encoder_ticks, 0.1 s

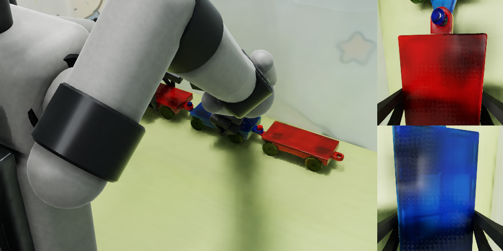R joints -42 -1 -47 -41 -24 12 -43, 591 3 34, 28 31 -91, 95 2 30, 76. L joints -39 23 -40 -53 -25 1 -49, 591 188 37, 29 -26 -92, -96 0 -30, 77. Camera -364 -460 792, 69 42 -59, 52 -86 0
1570,2039,1508,1580,1775,2190,1564,76,1610,2306,1598,1442,1759,2062,1490,77

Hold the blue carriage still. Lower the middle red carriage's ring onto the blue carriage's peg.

1570,2039,1508,1580,1775,2190,1564,70,1615,2301,1602,1449,1754,2059,1498,71
